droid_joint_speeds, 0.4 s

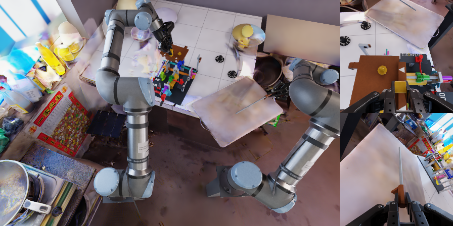R joints -127 -139 -66 -115 132 -201, 496 -624 80, -5 88 -47, 62 40 68, 17. L joints -95 -139 -33 -110 63 115, 733 -8 249, -23 -44 -87, -89 46 0, 21. Camera -122 18 1068, 47 0 -89, -4 -100 -2

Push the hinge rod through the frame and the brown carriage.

[0.17, -0.08, 0.30, -0.26, -0.31, 0.24, 1.00, 0.00, 0.00, 0.00, 0.00, 0.00, 0.00, 1.00]
